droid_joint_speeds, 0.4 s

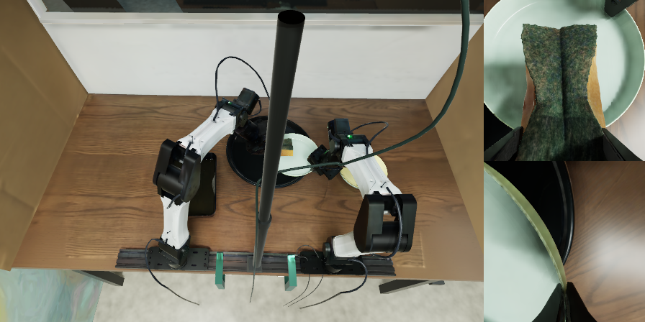R joints 2 80 60 -54 -14 49, 290 -201 137, 24 24 -94, -67 -67 -33, 3. L joints -28 110 96 -53 36 52, 346 -45 185, -1 -66 -76, -100 -4 4, 49. Camera -196 32 959, 53 2 -85, 3 -100 0

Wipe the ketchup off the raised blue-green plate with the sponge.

[0.00, 0.00, 0.01, -0.01, 0.00, 0.00, 1.00, 0.14, -0.05, -0.05, -0.11, 0.03, 0.18, 0.53]
